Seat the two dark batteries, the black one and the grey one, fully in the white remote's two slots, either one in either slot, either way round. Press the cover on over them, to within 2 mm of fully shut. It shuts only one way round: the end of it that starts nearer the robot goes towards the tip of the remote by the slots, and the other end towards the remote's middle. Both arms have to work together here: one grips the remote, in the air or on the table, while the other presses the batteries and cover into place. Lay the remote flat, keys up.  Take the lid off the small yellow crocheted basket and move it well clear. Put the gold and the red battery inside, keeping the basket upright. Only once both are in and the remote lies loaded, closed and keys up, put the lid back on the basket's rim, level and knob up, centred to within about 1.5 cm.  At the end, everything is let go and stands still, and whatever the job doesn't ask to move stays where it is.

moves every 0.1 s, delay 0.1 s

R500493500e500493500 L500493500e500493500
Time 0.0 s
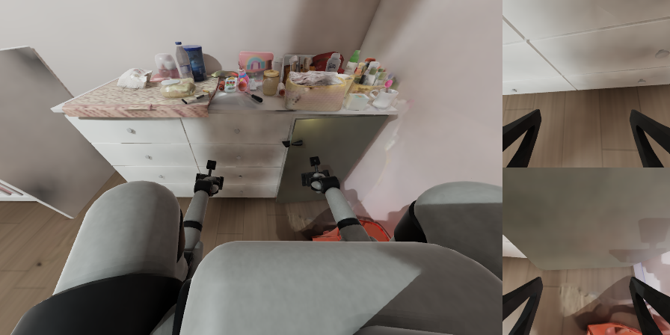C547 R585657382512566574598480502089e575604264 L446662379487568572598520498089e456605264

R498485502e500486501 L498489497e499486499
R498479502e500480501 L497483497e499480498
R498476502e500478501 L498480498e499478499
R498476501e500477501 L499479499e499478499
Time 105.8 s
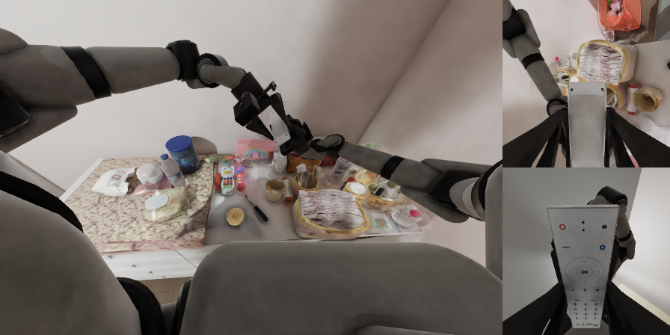C546 R517551340432429484428569500037e601559288 L519552328567570474428569501047e428515284

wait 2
L489489501
L479480501
L460483499
L447491495
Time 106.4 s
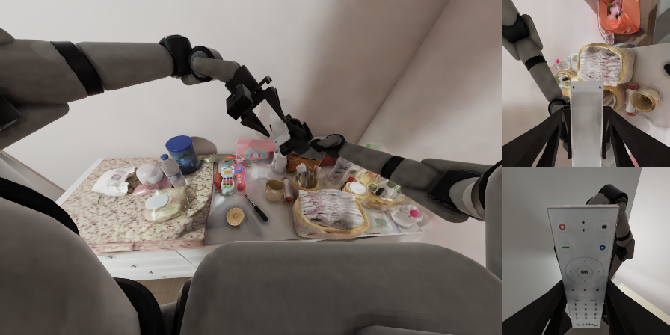C546 R517551340432429484428569501037e601559288 L514548327567569472428570501047e427514282

Re500507498 L438500493
Re499508498 L437502494500497502500
R497505499504500499490 L439507495498492505500
R491513497508500496490 L441511497497488507500e485499470
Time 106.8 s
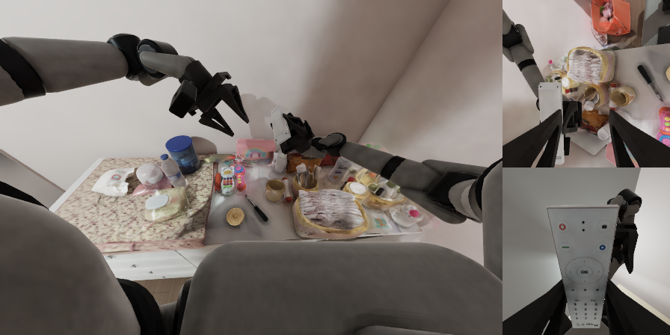C546 R517550341431430484429570502037e601560288 L491548325566571473427568499047e421511272

R483526498519501489490 L444515500495482511500e486497467
R479535500528503485490 L447520501493478513500
R476540500533503483490e488512507 L448527501491475517500
R475540500534503484490e489511506 L449526503491474518500
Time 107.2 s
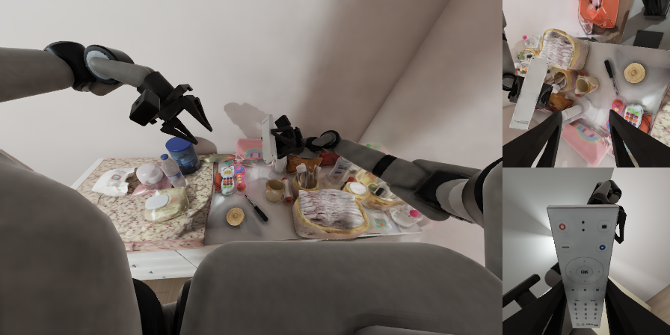C546 R510563339419451467442578524037e598562290 L470555326560579484421555474047e417510260

R477537502535502486490 L450525503492473518500
R478538501534499485490 L450524503492473518500
R482534504535497486490 L452522503493475517500
R484527508537495488490 L455520504493476516500
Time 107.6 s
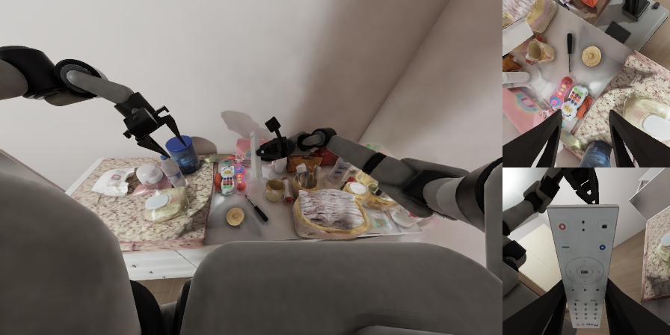C546 R502580339412490453460569560037e594564292 L450567327542590492426529440047e416507251

R487524510537493489490 L468514502495483512500
R489524510537491490490 L479509500497489508500
R492522511536490491490 L491503500499495504500
R494520513535489491490 L496501500
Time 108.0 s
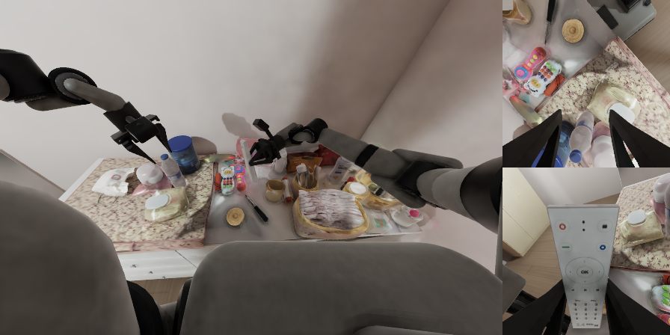C546 R497590342418525448461542582037e591561296 L439572328531595494437516424047e416506247

R495518514535486491490
R496515515535484491490
R497512515533482492490
R498511515532481492490
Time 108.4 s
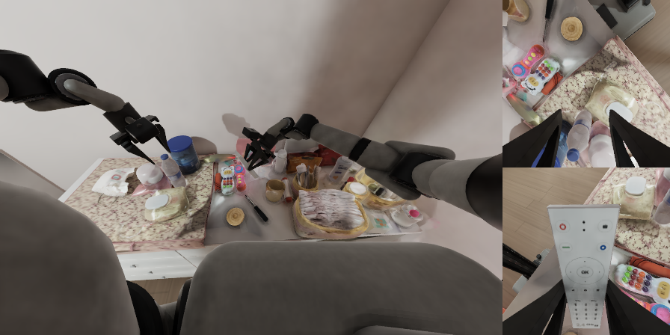C546 R496600346437564455444503583037e587557299 L438573328530595494438515423047e416506247

R500510516531480491490
R501508516531479491490e489482508
R503505518529477490490e488479508
R505503520528477489490
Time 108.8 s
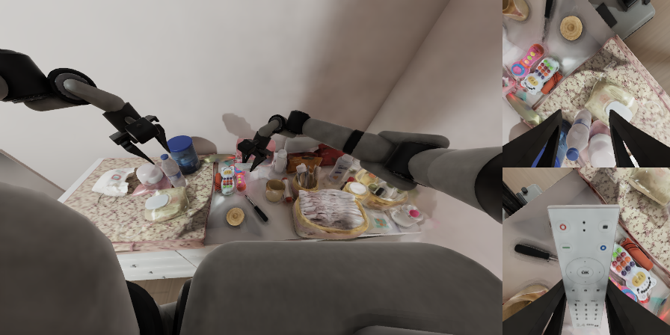C546 R497607350461587470420484557037e583552302 L438573328530595494438514423047e416506247

R505501521527476489490
R505501519526474488490
R506505518524475487490
R506505519523476488490
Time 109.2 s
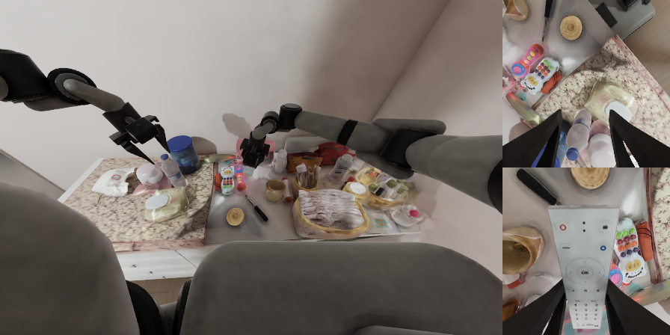C546 R501609356486599495403487519037e578547305 L438573328530595494438514423047e416506247

R504516521517482492490e487497504
R503527522512487494490e484506504
R502542523507494497490
R497551521502497501490
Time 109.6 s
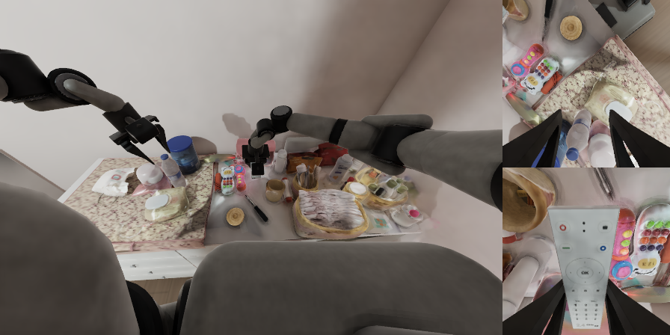C546 R505618364500599515400501493037e572547306 L438573328530595494438514423047e416506247

R495556517
R495553514
R491542508500500503490
R491534503500500503490
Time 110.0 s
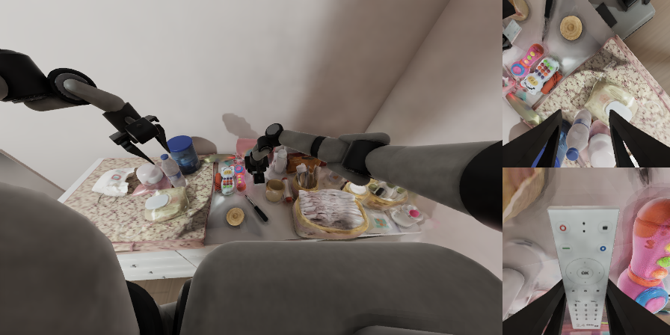C546 R507640371501599516400502492037e562556308 L438573328530595494438514423047e416506247

R492525502500500503490
R493519502
R494514500
R493511498
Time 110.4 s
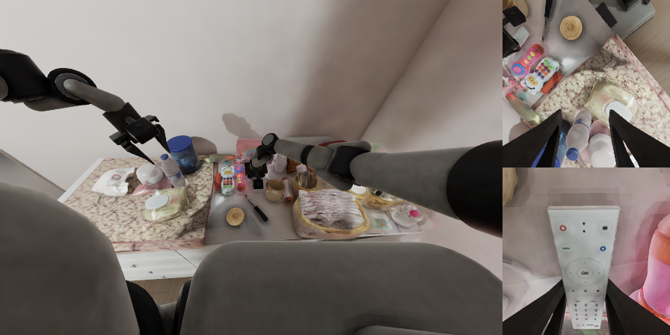C546 R506649373500599517400501491037e556560308 L438573328530595494438514423047e416506247

R494506499
R495503500
R495500500
R496500500
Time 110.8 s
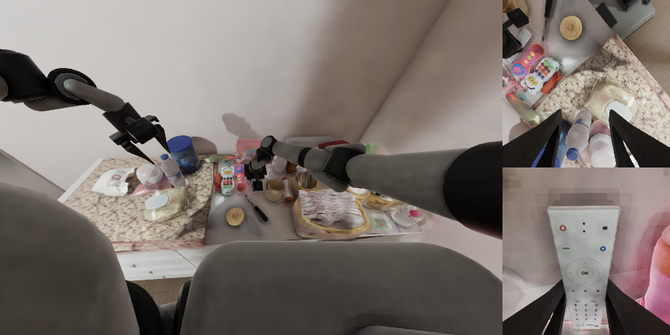C546 R506652372500599517400501491037e554561307 L438573328530595494438514423047e416506247

R496500499
R496500499
R497500500
R498499501
hold
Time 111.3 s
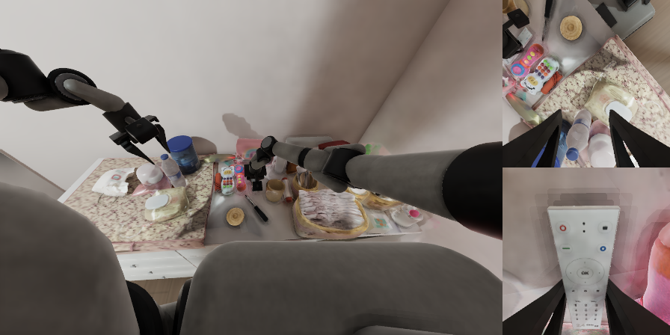C546 R505652372498599516400500492037e554562307 L438573328530595494438514423047e416506247

hold
hold
R500499500500500500516
R500499500500500500516
R500499500500500500515
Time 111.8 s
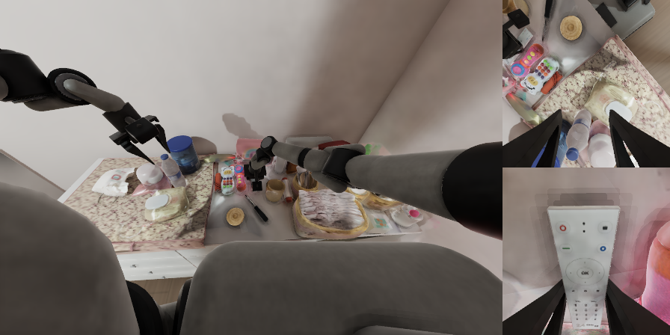C546 R505652372498599516400499492042e554562307 L438573328530595494438514423047e416506247

hold
hold
hold
hold
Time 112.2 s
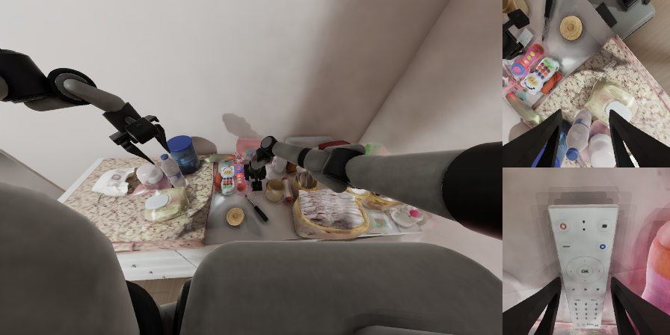C546 R505652372498599516400499492051e555561307 L438573328530595494438514423047e416506247

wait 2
R500491498
R501482497
R503467492
R510455492
R508455487500508499539
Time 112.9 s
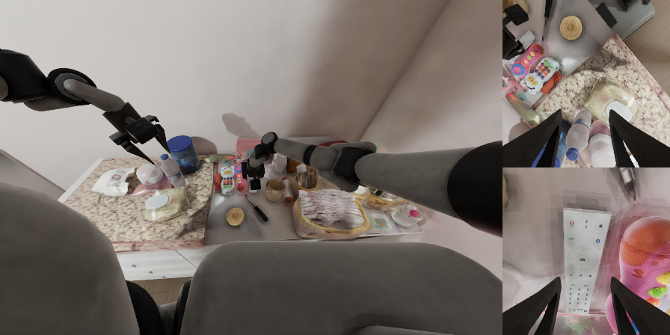C546 R502643368496599515401497490051e561560307 L438573328530595494438514423047e416506247

R507460483499514500539
R503478476496523501526
R500490475495530502507
R497497474494533502500
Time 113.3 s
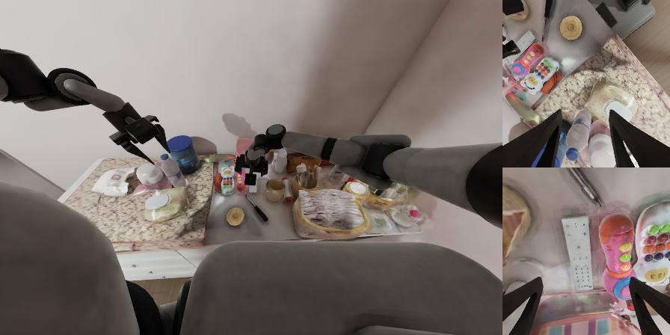C546 R501629361497599514401495514089e573556305 L438573328530595494438514423047e416506247

R494501469493534503500
R493500469493534503500
R493499469493533503500
R493499469493533503500e498502499
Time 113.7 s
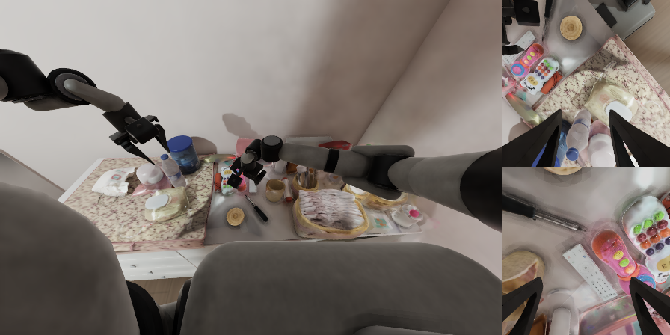C546 R497627351497600509419493558089e577560302 L438573328530595494438514423047e416506247

R491499468493533504500e493500501
R488496470494532504500
R483490473496532505500
R484500469495528504500
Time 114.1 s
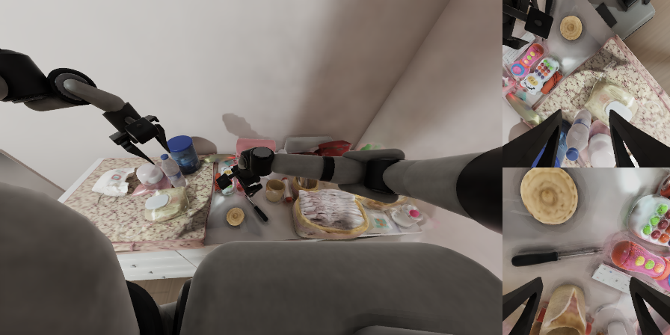C546 R494626341495600502457496590089e574563302 L438573328530595494438514423047e416506247

R485509465494524503500
R486520467497515502500e484517496
R485527468499506502500e487520493
R490526471
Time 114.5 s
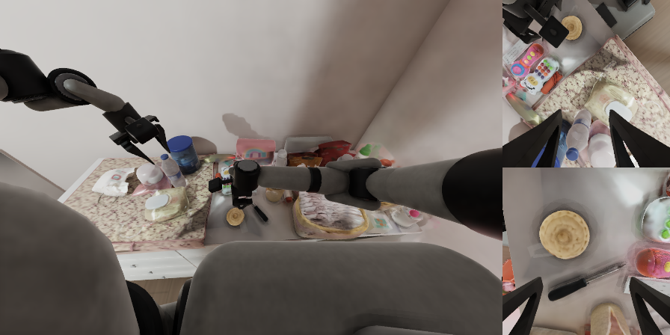C546 R488631329491600501483498599089e568569301 L438573328530595494438514423047e416506247

R496520481
R499509492
R500503497
hold
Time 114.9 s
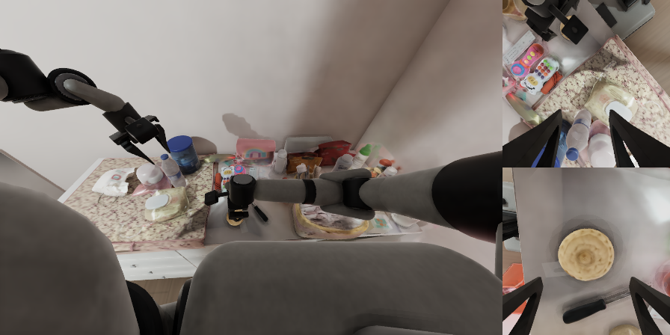C546 R486637322490599498484500599089e566574299 L438573328530595494438514423047e416506247

R502501500
hold
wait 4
R497512500
R493525500
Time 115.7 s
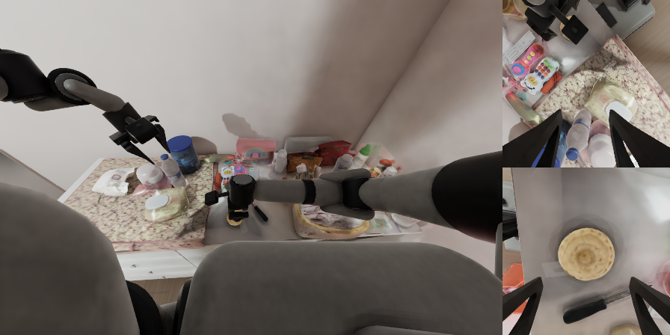C546 R486637322490599498484500599089e566574299 L438573328530595494438514423047e416506247

R492527498
R492519497
R494514499
R496514500
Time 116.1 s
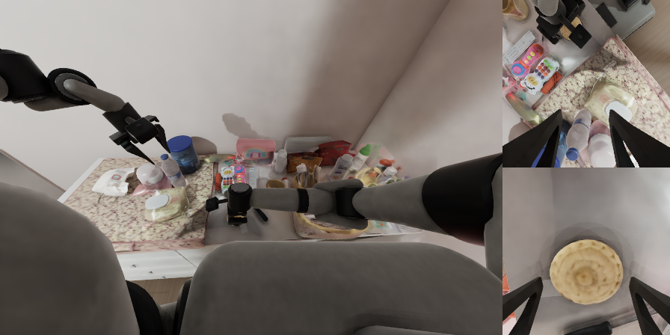C546 R485647322491600498486501599089e563580296 L438573328530595494438514423047e416506247

R497507501
R496500502
R496496503
R496496502
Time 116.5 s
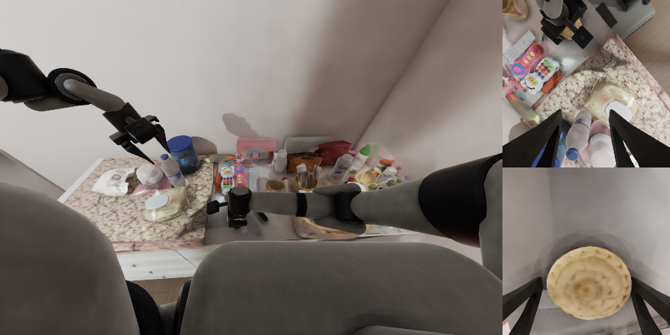C546 R485652321491600498485501599089e562582294 L438573328530595494438514423047e416506247

R497497502501499500473
R497497502501499500473
R498497502500499500484
R499498501500500500487
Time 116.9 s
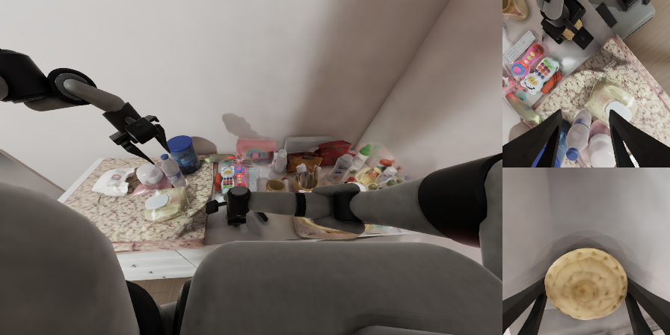C546 R484651321491600498485501599075e562582294 L438573328530595494438514423047e416506247

R500498500500500500487
R500498500500500500487
R500499500
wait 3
R501484501
R502470501
R510453507
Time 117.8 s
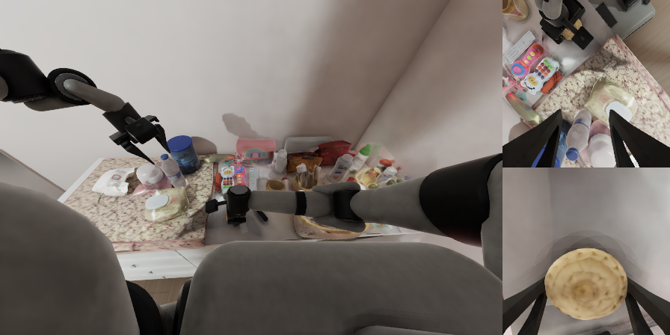C546 R484650322491600498484501599075e562581295 L438573328530595494438514423047e416506247

R521448511
R531448516
R532449518
R536458517
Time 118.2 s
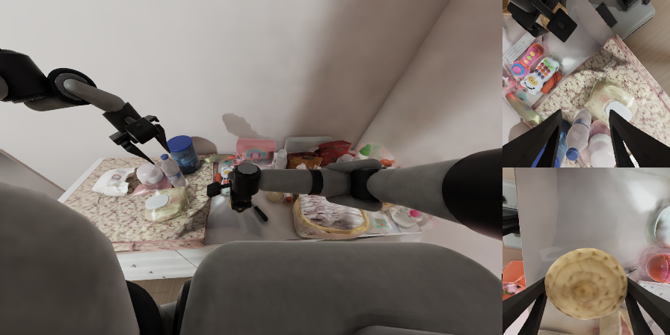C546 R490627327490599499483499599075e570567301 L438573328530595494438514423047e416506247

R540466519
R546478520
R549484520e539473488
R551488520e539473485
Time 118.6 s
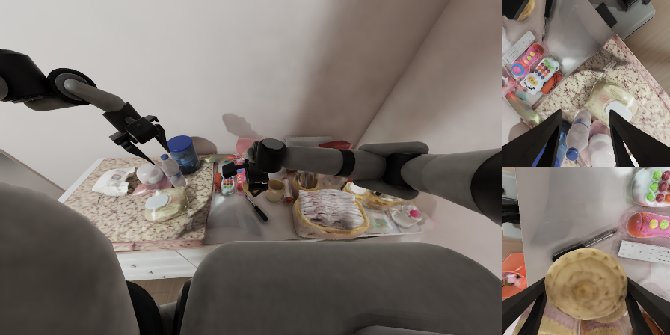C546 R505614334490600499484500599075e583556300 L438573328530595494438514423047e416506247

R552487523
R549486523
R547488518
R535492511
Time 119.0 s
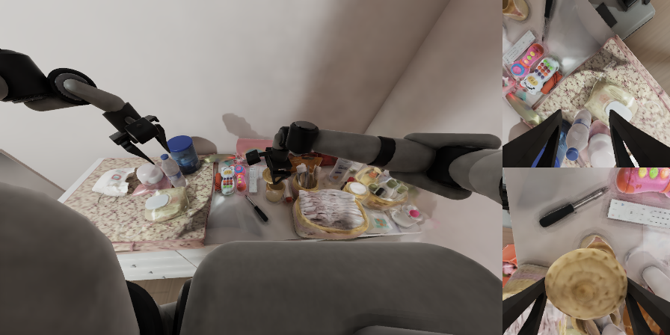C546 R523609344491600500484499599075e595548294 L438573328530595494438514423047e416506247

R523496505
R510500499e505489496
R503501497e502491498
R503500500
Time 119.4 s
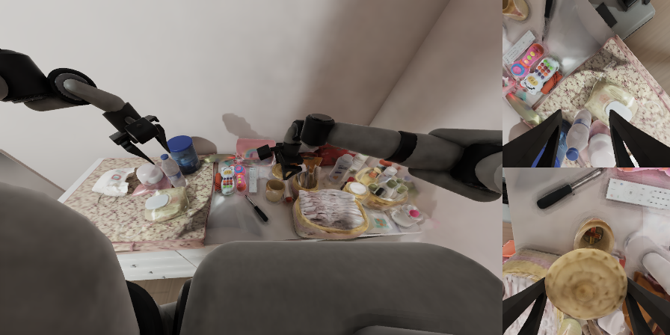C546 R530607346491600498484500599075e600544291 L438573328530595494438514423047e416506247

R503500500
R503500500
R502500500
hold
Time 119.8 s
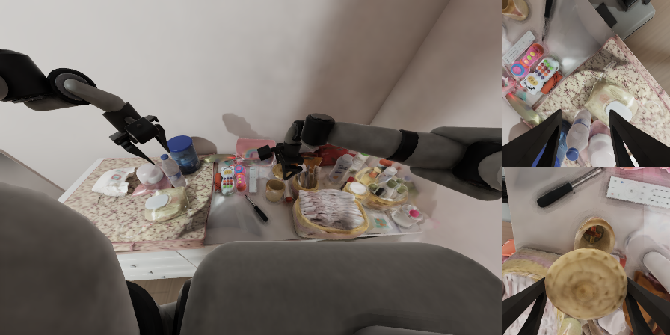C546 R531607346491600498484500599075e600543291 L438573328530595494438514423047e416506247

hold
hold
R500505501
R498511502
R495524503
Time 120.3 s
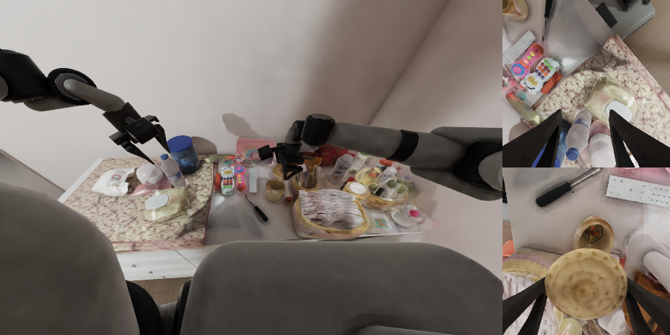C546 R531608346491600499485500599075e600544291 L438573328530595494438514423047e416506247

R490536503
R489540502
R490536502
R492528503
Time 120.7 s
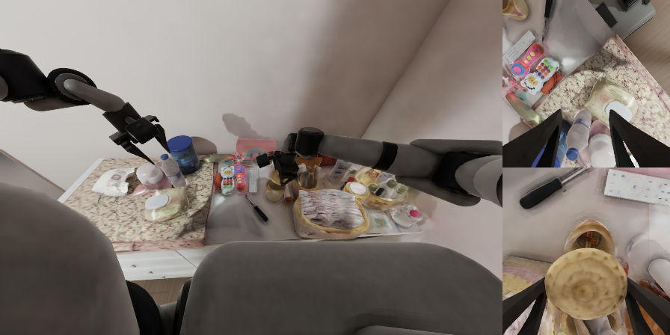C546 R530620349491600498485500599075e597550292 L438573328530595494438514423047e416506247

R494523501
R495516499
R496512498
R496507498
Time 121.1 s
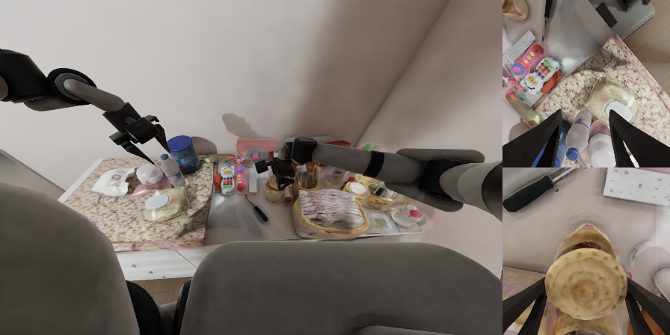C546 R529628349491600498485500599075e595555293 L438573328530595494438514423047e416506247

R496504499
R496501500501499500515
R496501499501499500515
R496501499500499500513
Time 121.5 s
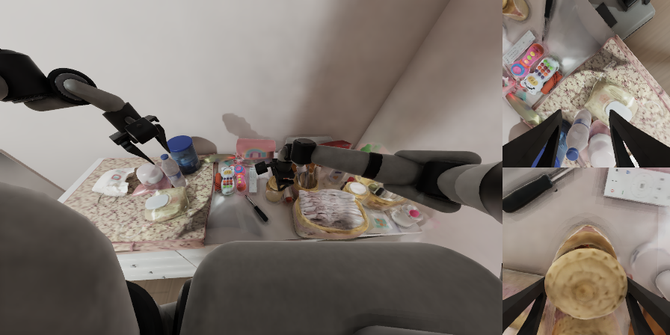C546 R529629350491600499485500599082e595556293 L438573328530595494438514423047e416506247

R497501498
R497500498
hold
hold
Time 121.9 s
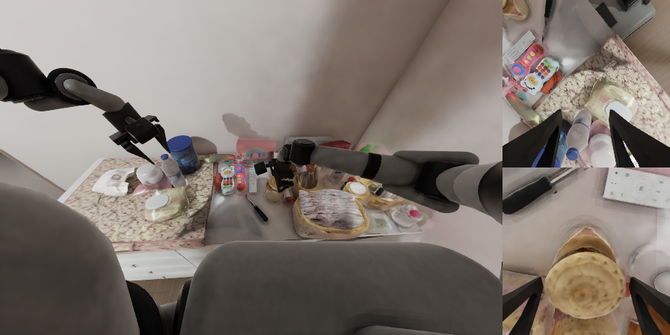C546 R529630349491600499485500599089e595556293 L438573328530595494438514423047e416506247

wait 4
R502487499
R503475498
R506458495
R511449495
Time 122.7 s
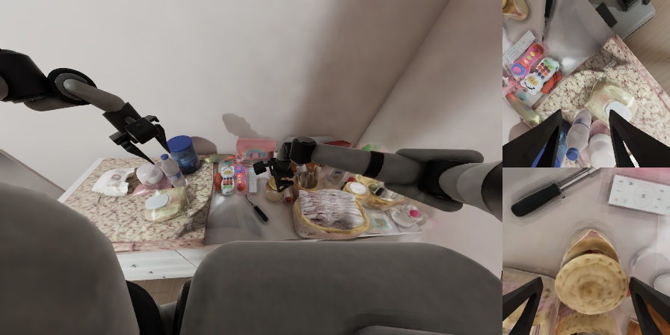C546 R528625347491600498483501598089e596554292 L438573328530595494438514423047e416506247

R512448495
R512452495
R510466495
R507477497
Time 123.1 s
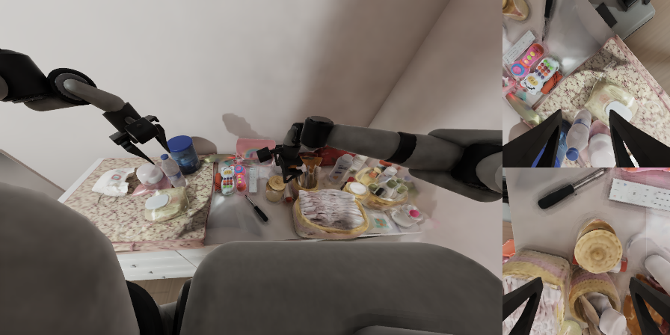C546 R530607345491600498483500598089e600544290 L438573328530595494438514423047e416506247

R505489498
R503494499e502490498
R503496500
R503496502
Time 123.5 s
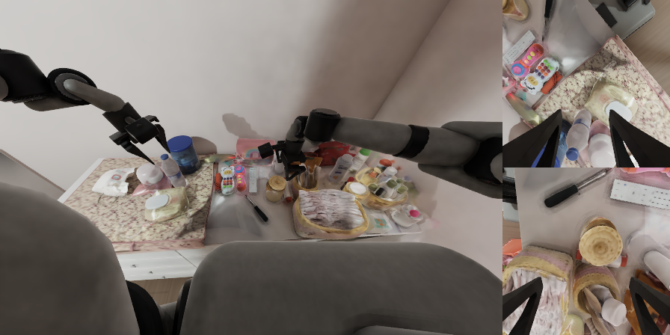C546 R531603344491600498483501598089e601540290 L438573328530595494438514423047e416506247

R504498502
R504498502
R503498502
R501498501
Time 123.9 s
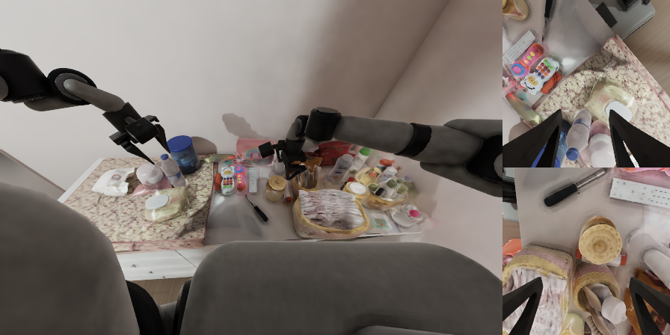C546 R532603344491600498483500599089e601539289 L438573328530595494438514423047e416506247

hold
hold
hold
hold
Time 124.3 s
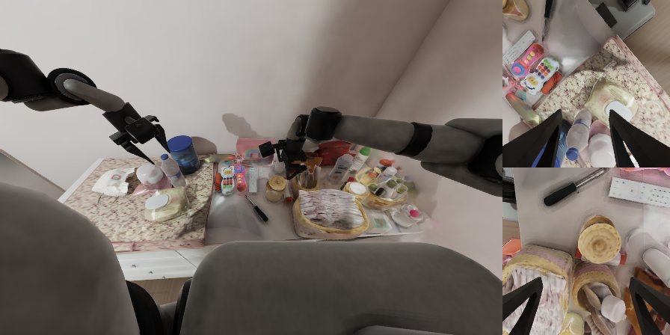C546 R532602344491600498484500599089e601539289 L438573328530595494438514423047e416506247

hold
hold
hold
hold
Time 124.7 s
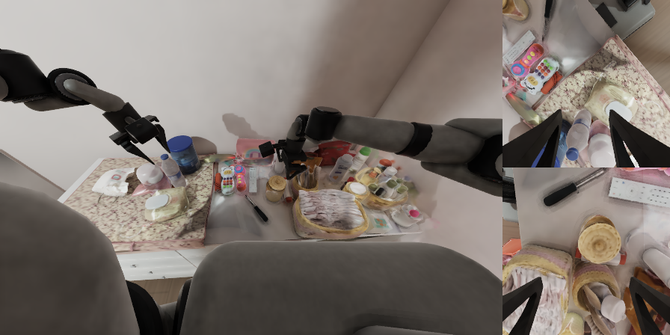C546 R532602344491600498484500599089e601539289 L438573328530595494438514423047e416506247

hold
hold
hold
hold
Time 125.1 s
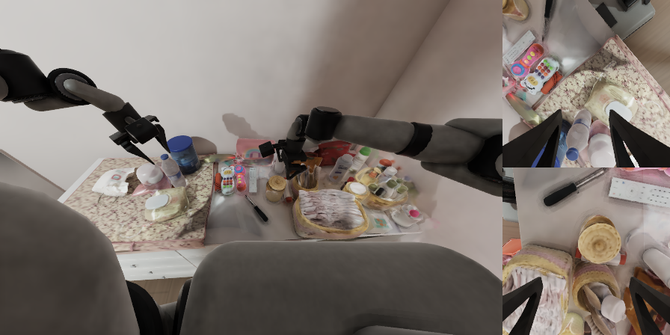C546 R532602344491600498484500599089e601539289 L438573328530595494438514423047e416506247

done
